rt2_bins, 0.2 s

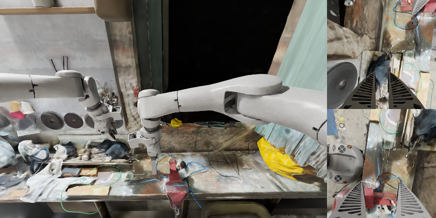R 505 81 149, 11 2 -99, 98 14 11, 93. L 619 297 227, 31 -6 -95, -95 -11 -31, 33. Base. Camera 57 24 700, 88 0 -48, 0 -100 -1

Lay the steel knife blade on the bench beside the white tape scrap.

0 129 125 138 127 127 128 50 128 128 128 128 128 128 182 128 128 128
